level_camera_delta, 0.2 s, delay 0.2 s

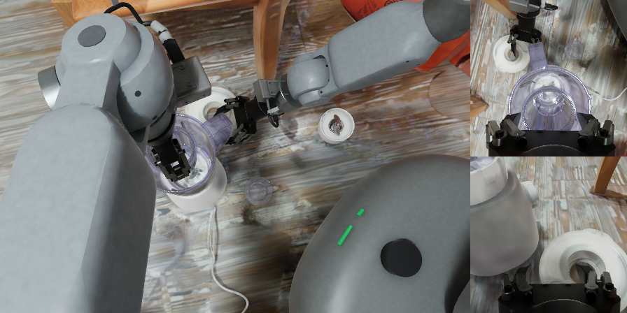R -42 968 255, -65 74 -15, -22 0 98, 66. L -102 628 137, 0 100 1, 43 1 -90, 80. Camera 1007, 0 98 19, 100 0 0

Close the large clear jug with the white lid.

R498502500500500500448 L500562498499500500459
